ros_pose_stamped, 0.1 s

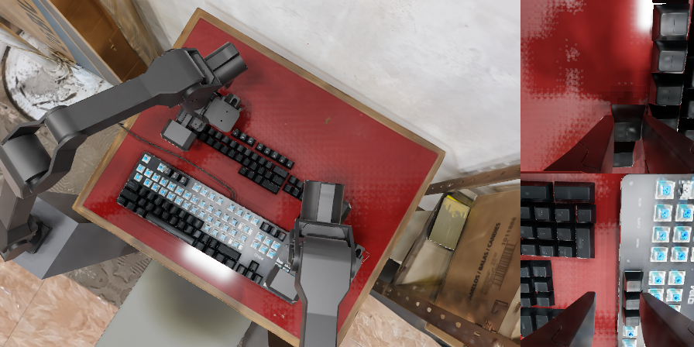R 295 -171 124, 4 3 -100, -100 -2 -4, 23. L 411 135 31, 1 0 -100, -100 -1 -1, 12. Camera 292 -84 890, 8 6 -99, 53 -85 0
right_pose: {position: {x: 0.2951, y: -0.1714, z: 0.1237}, orientation: {x: -0.715, y: 0.698, z: -0.004, w: 0.025}}
right_gripper: {position: 0.0225}
left_pose: {position: {x: 0.4112, y: 0.1353, z: 0.0307}, orientation: {x: -0.710, y: 0.704, z: -0.005, w: 0.003}}
left_gripper: {position: 0.0119}

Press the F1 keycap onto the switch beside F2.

right_pose: {position: {x: 0.2952, y: -0.1716, z: 0.1237}, orientation: {x: -0.716, y: 0.698, z: -0.005, w: 0.025}}
left_pose: {position: {x: 0.4117, y: 0.1347, z: 0.0407}, orientation: {x: -0.711, y: 0.703, z: -0.008, w: 0.004}}
left_gripper: {position: 0.0056}
